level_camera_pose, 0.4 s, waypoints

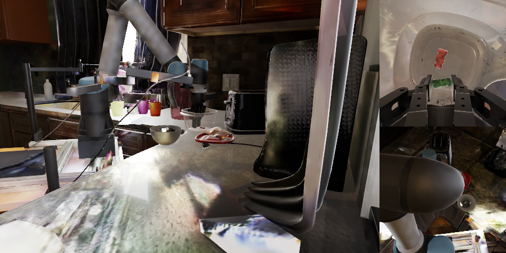R 35 268 1239, -4 100 6, -56 3 -83, 26. Camera 294, 0 22 97, 100 -1 0
R509567560496600506444503417026

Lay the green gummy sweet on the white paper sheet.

R509565560496600506444503417000
